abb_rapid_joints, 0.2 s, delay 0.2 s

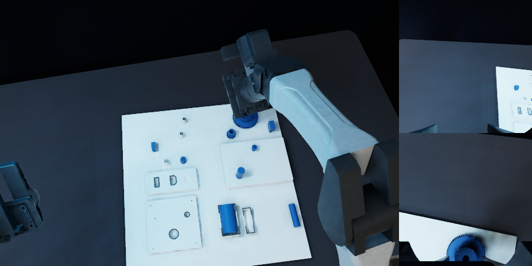R joints 5 132 111 -43 0 0, 508 -205 40, 42 4 -91, 9 -100 0, 46. L joints -1 71 72 -41 0 -1, 339 247 244, 77 -1 -64, 0 -100 1, 73. Camera 152 -4 769, 41 -10 -91, -23 -97 0
T_ROB_R: MoveAbsJ [4.9,132.5,110.5,-43.4,-0.2,-0.2], vmax, fine, tool0;
T_ROB_R: g_MoveTo 45.9;
T_ROB_L: MoveAbsJ [-0.8,71.3,72.2,-40.7,0.0,-0.7], vmax, fine, tool0;
T_ROB_L: g_MoveTo 73.3;

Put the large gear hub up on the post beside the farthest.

T_ROB_R: MoveAbsJ [4.8,132.8,109.7,-41.8,0.0,-0.2], vmax, fine, tool0;
T_ROB_R: g_MoveTo 45.8;
